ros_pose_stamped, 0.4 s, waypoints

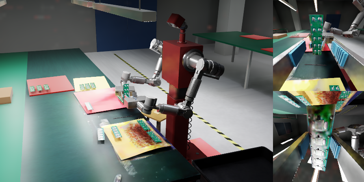R 415 -7 165, 24 97 -5, -97 24 -3, 40. L 407 67 201, 0 -100 -5, -100 0 0, 57. Camera 952 1678 860, -32 -88 -34, -94 34 0
right_pose: {position: {x: 0.4151, y: -0.0072, z: 0.1650}, orientation: {x: -0.456, y: 0.564, z: 0.415, w: 0.549}}
right_gripper: {position: 0.0397}
left_pose: {position: {x: 0.4074, y: 0.0672, z: 0.2007}, orientation: {x: 0.510, y: -0.514, z: 0.487, w: 0.487}}
left_gripper: {position: 0.0572}

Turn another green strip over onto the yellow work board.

right_pose: {position: {x: 0.4096, y: 0.0025, z: 0.1654}, orientation: {x: -0.432, y: 0.563, z: 0.428, w: 0.559}}
right_gripper: {position: 0.0282}
left_pose: {position: {x: 0.4090, y: 0.0574, z: 0.2058}, orientation: {x: 0.502, y: -0.501, z: 0.496, w: 0.501}}
left_gripper: {position: 0.0574}
